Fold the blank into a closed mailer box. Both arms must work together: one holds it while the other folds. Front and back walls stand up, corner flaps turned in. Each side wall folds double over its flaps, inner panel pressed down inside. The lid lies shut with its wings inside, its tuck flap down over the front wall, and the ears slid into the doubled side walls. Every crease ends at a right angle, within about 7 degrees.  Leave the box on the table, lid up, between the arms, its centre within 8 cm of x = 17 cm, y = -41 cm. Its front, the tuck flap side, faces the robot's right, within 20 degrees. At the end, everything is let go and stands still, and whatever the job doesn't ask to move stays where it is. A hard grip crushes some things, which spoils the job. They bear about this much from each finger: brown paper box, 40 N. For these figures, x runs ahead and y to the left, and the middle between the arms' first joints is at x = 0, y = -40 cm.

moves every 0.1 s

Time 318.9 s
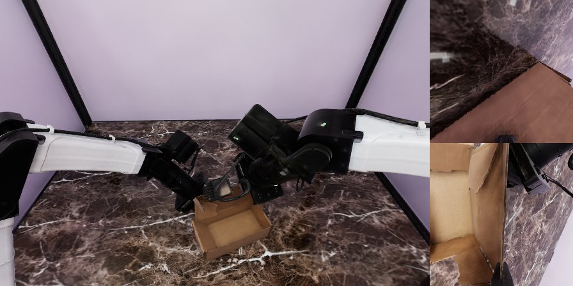C540 R514602333470585544469448580001 L500632334568571482572439533000

R506507488491495493500 L496505508503497503500
R507507488493495494500 L496505508503497503500
R508507487495495495500 L496504507502497503500
R508507487495495495500 L497504505501498502500
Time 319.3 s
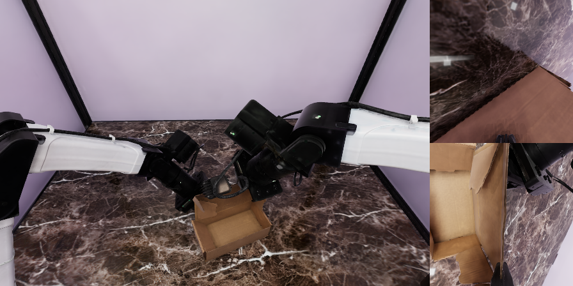C540 R514602333471587541469451581001 L500633336567572484573439532000

R507507487495495495500 L498502503
R507507487495495495500 L498501502
R507507488496495495500 L499501501
R507507490496496496500
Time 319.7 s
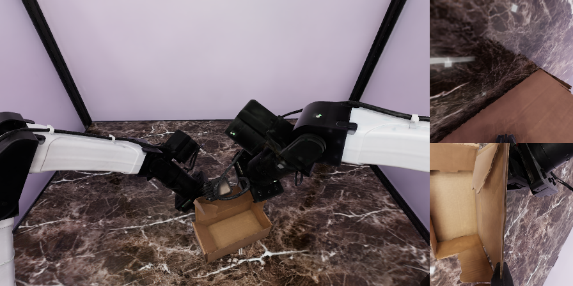C540 R514602332471588539465453581001 L499633336567573485573440532000

R507507492497498496500
R507506493497499497500
R505506495498500497500
R505506498
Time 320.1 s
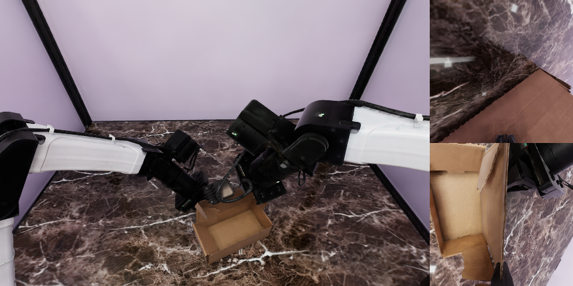C540 R515602330471589536463455582001 L500633336567573485573440532000

R504506500
R503505501
R503505501
R503505501
R503504501
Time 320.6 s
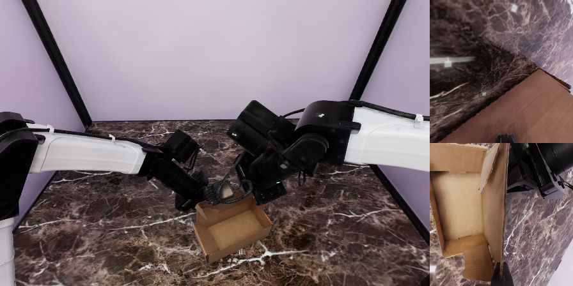C540 R515603330471589535463456582001 L500633336567573485573440532000

R502504501
R501502502
R496495506503501502500
R494493508504502503500 L500501498
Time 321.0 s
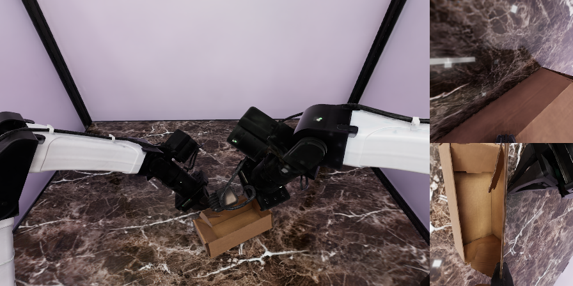C540 R517605328475591532461460583001 L499633336567573486573440532000

R494494508504501503500 L500501498
R494494508504501503500 L493496509
R494494508504501503500 L485491521
R495494506504501503500 L471490517503503504500
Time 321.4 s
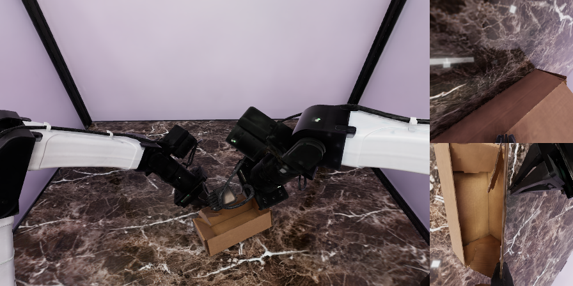C540 R516605329474590534461458582001 L498630340568572487572438533000

R497495502503501503500 L458495507507507508500
R499496499503500503500 L455503491507510511500
R498497496502500503500 L452500484510512512500
R500497495502499503500 L447498484512512513500
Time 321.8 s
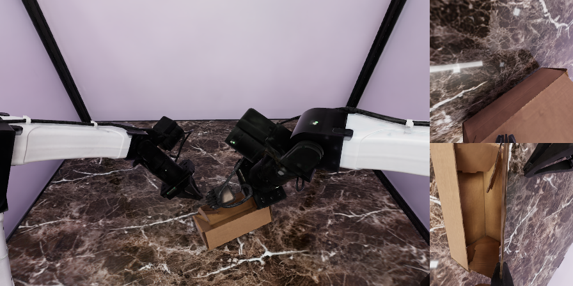C540 R516606330475589537463456582001 L488627341563576487577440523000

R501495494502499503500 L447502487511511513500
R501494494502499503500 L450506482513512515500
R501491493501498503500 L454510477514514517500
R501489494501498503500 L455512470515515519500
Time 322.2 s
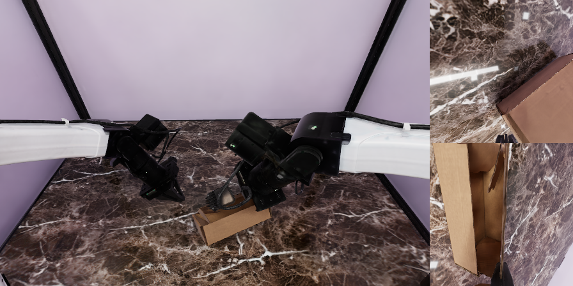C540 R516607331475589538464455582001 L476626338555583491584446508000

R501489494501498503500 L456510471517516520500
R500490494501498503500 L457510470518516520500
R499492495500498502500 L458511470518517521500
R498496496 L456512471518516521500
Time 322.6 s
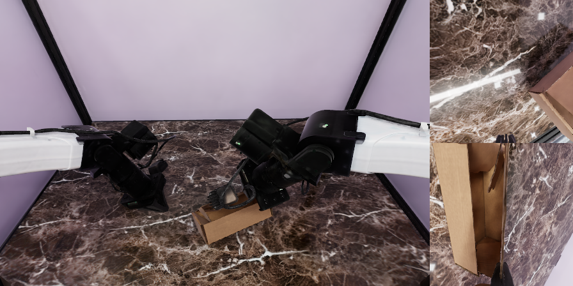C540 R517604330472588539464453581001 L466625330543590499590457487000

R498500498 L456512473518516521500
R499501498 L465513473517515521500
R498501499 L475514474516514520500
R498501499 L483515475515513520500
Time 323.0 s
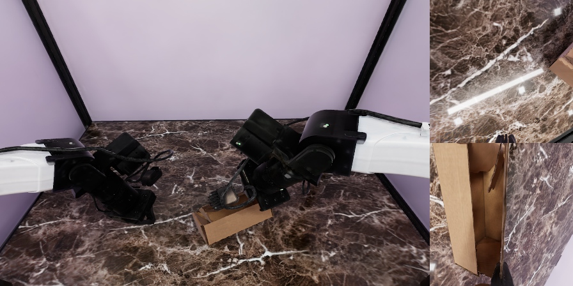C540 R517604329473588539464453581001 L461625322532594509590473467000

R498501499 L484517476515512520500
R498500500 L483515478516511520500
R498500500 L483513479517510519500
L483512480518509519500
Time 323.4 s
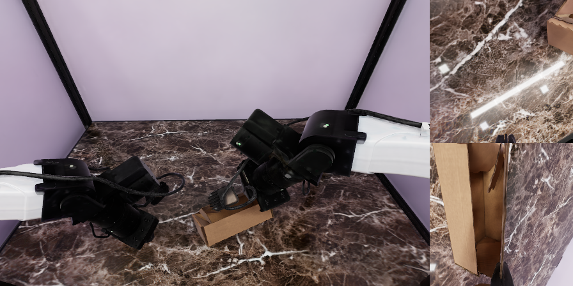C540 R517604329472588538464454581001 L461627313522596518586489451000

R498500501 L482512481518508519500
R498500501 L486511482518507519500
R498500501 L489509484518507518500
L493508485519506518500
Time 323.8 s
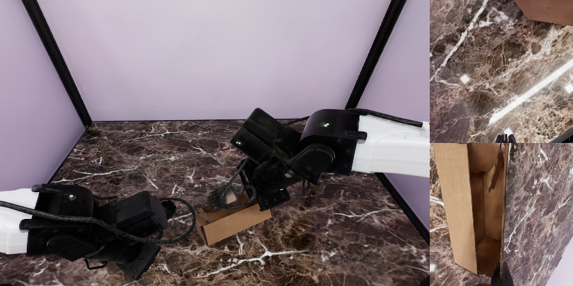C540 R517604329472588538464454581001 L462627305515595529579506439000

L494508486519506519500
L496507488520506519500
L500501490521506517500
L503497491522507515500
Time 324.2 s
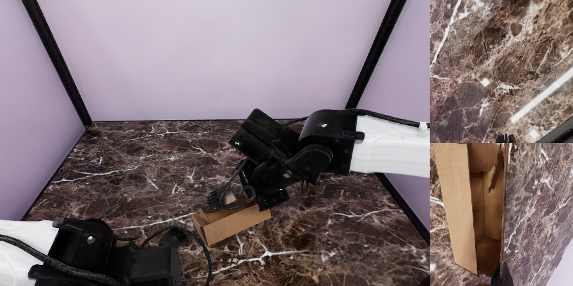C540 R517605329472588538464454581001 L465630296506592539569525432000

L503496490523507514500
L506495495523508515500
L510493501524508515500
L514491506525509515500
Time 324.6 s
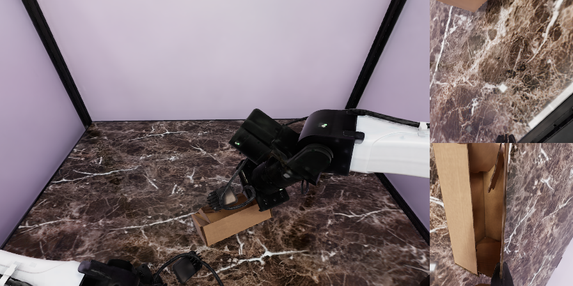C540 R517605329472588538464454581001 L471630291502586552558541430000

L515490507525510515500
L515490506525512516500
L516489506525513517500
L517488506526514517500
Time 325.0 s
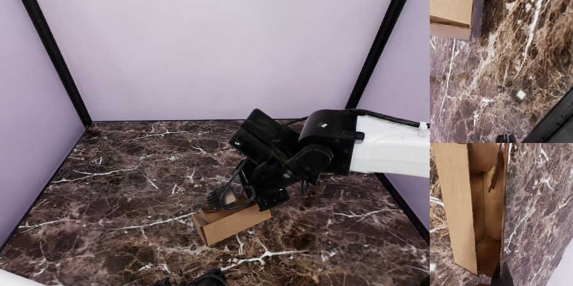C540 R517605329472588538464454581001 L479629288500577564546557432000

L518487505526515518500
L518486505526515519500
L518485504526516519500
L520484514526516519500
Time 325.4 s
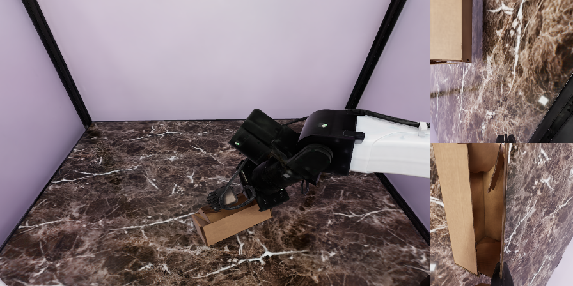C540 R517605329472588538464454581001 L488628286500566575531571437000

L521483523526516519500
L524481531526516519500
L527481534526517519500
L528481537526516519500
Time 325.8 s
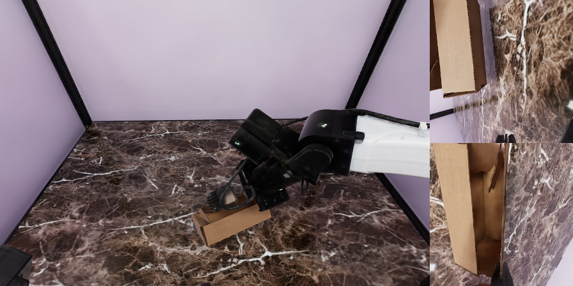C540 R517605329472588538464454581001 L495625291503554584513583446000

L530482535526516518500
L524484526521513514500
L518487526517510510500
L512489527513506507500
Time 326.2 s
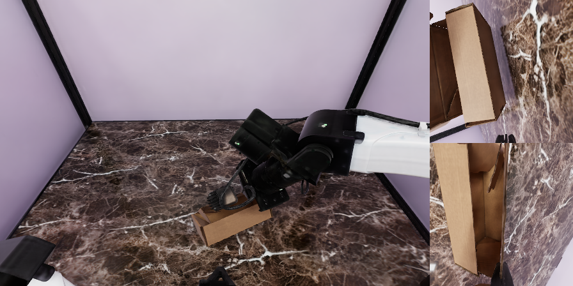C540 R517605329472588538464454581001 L502623298508546589498589454000

L509490529512504505500
L503491525511502504500
L499491521510502504500
L498489518510502503500
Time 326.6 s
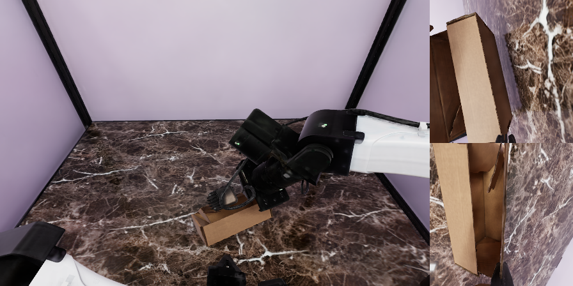C540 R517605329472588538464454581001 L506624303509545589496589455000

L497489518510501503500
L497486519510500502500
L497484518509500501500
L496484518509500501500
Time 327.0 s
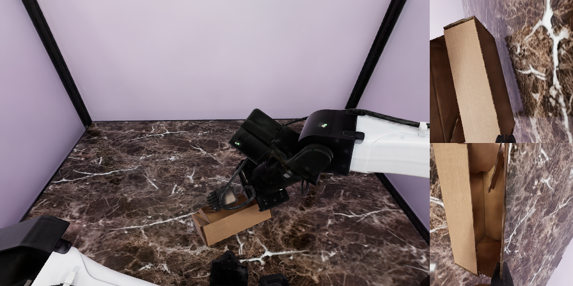C540 R517605329472588538464454581001 L507624306509544589494590456000

L495484517509500501500
L494485515509499501500
L493486512509499501500
L492487509509499501500
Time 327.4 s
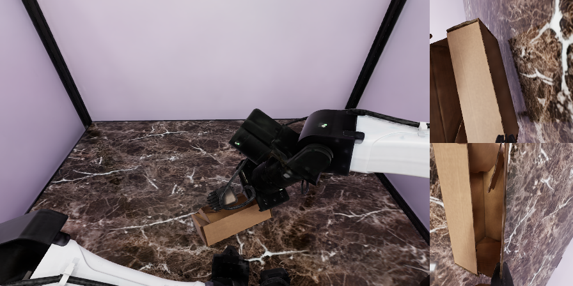C540 R517605329472588538464454581001 L508624308510544589495590456000

L491487508509499502500
L490487508509499502500
L490487508509498502500
L492487508508498501500
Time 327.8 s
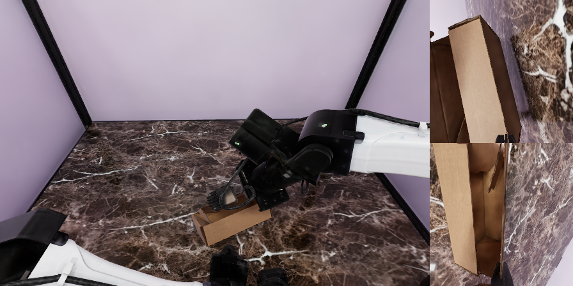C540 R517605329472588538464454581001 L507623309510542590494591459000

L495488507507499500500
L496492505505499501500
L497496502
hold
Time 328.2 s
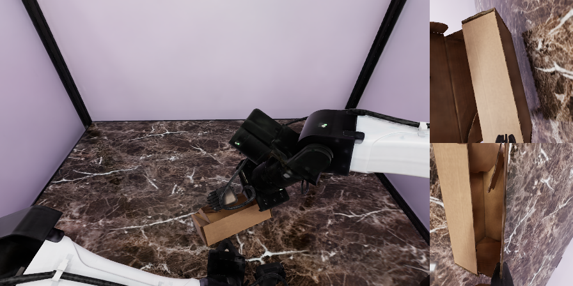C540 R517604329472588538464454581001 L505620310509537593494593463000

hold
L501502499
L501502499
L501502499
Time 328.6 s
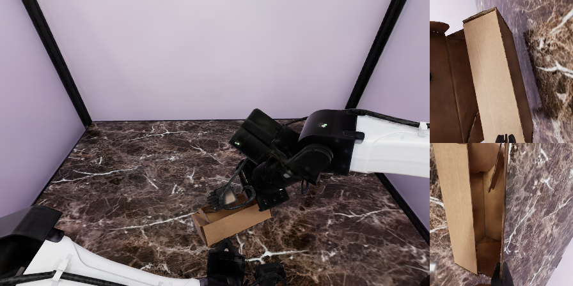C540 R517604329472588538464454581001 L505620310509537593493593464000

L501502499
L502502499
L502502499
L502502499
L502502499
L501493499507500498500
L500484499515500498500
L498480504521500497500
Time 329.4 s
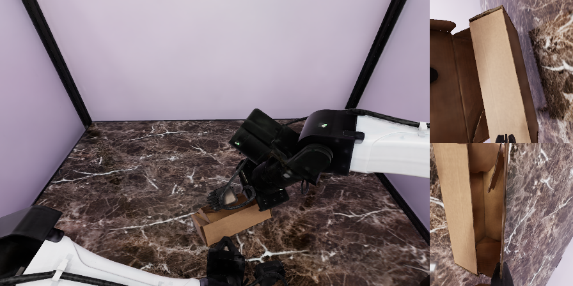C540 R517604329472588538464454581001 L505618311508531595494595469000

L498479508525500497500
L497486516523500498500
L499485524519500497500
L505478528513500494500
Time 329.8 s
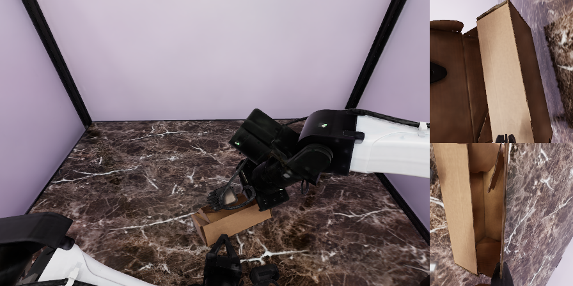C540 R517604329472588538464454581001 L505619313511515598490599486000

L505476533509499492500
L502478534507498493500
L500480532505499494500
L500482526504500495500
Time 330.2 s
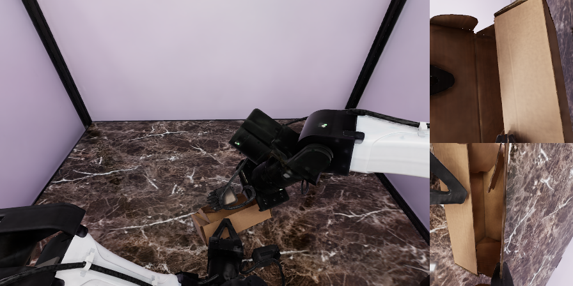C540 R517604329472588538464454581001 L505615322508508599495600492000

L502489518502501496500
L503496511501503498500
L504503507500504500500
L504506509500504501500
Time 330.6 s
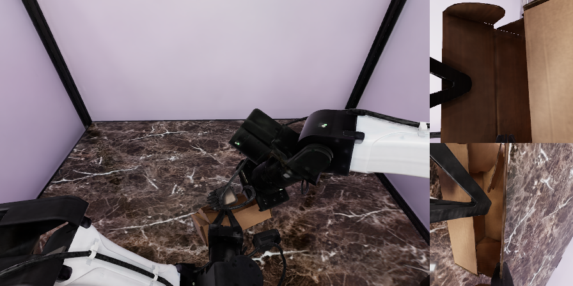C540 R517604329472588538464454581001 L505611326507506600499600494000

L503509510499504502500
L503510508499504502500
L503510504499505502500
L504510501499505502500
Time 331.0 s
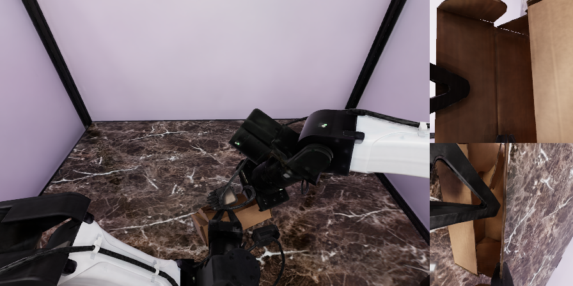C540 R517604329472588538464454581001 L505611328506506600498600494000

L504510500499505502500
L503510500499504502500
L503510500499504502500
L502510500500504502500
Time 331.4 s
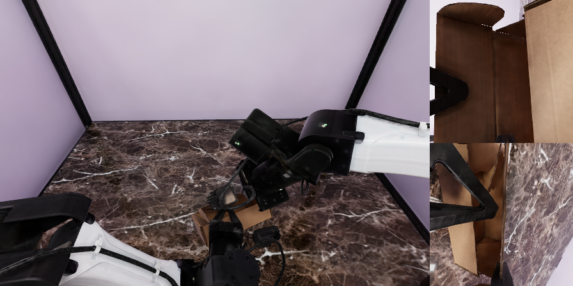C540 R517604329472588538464454581001 L506612328508507599498600494000

L501508501500503501500
L500504501
hold
L500497501
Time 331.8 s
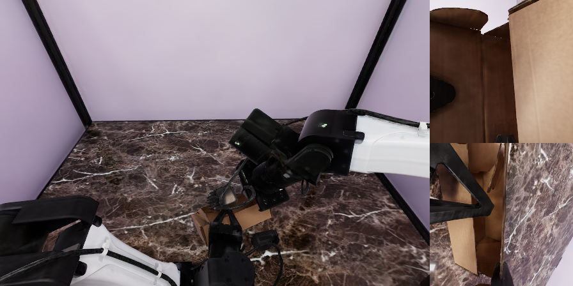C540 R517604329472588538464454581001 L506614328511507599496600494000

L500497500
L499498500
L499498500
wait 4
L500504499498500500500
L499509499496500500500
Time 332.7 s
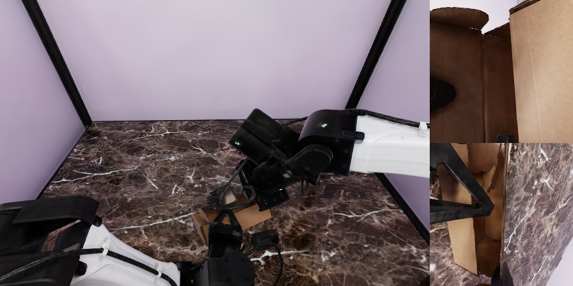C540 R517604329472588538464454581001 L506615328510507599496600493000

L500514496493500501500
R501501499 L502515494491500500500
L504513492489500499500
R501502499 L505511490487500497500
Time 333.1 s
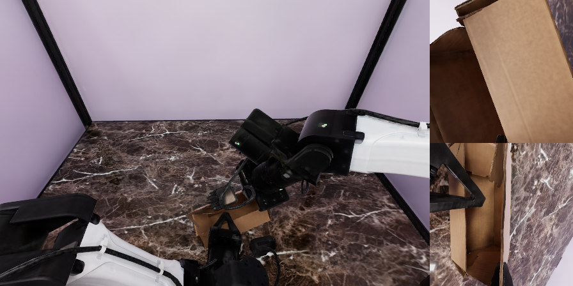C540 R517604329472588538464454581001 L506621327510516598493599485000

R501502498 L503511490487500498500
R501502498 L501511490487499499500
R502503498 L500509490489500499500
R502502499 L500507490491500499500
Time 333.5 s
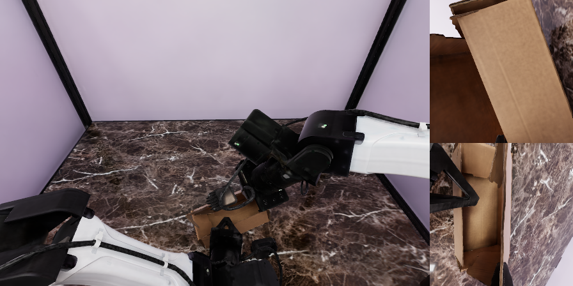C540 R516605329472588538463454581001 L506626327509527596494596473000

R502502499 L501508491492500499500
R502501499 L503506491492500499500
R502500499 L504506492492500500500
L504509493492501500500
